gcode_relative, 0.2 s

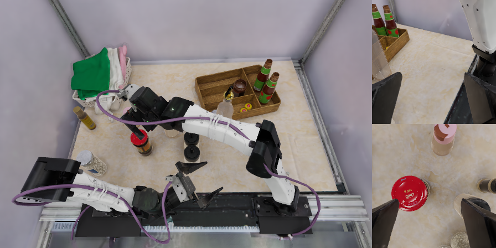R 268 202 202, 44 60 -67, 80 -60 -1, 85. L 62 -32 219, 48 -86 16, -87 -49 -1, 88. Camera -110 22 860, 49 3 -87, 0 -100 -4

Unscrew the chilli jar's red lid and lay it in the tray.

T1 G91 G1 X-19.2 Y2.2 Z-19.4 A-1.4 B0.5 C2.0 S85.6
T2 G91 G1 X0.0 Y0.0 Z0.0 A0.0 B0.0 C0.0 S88.4
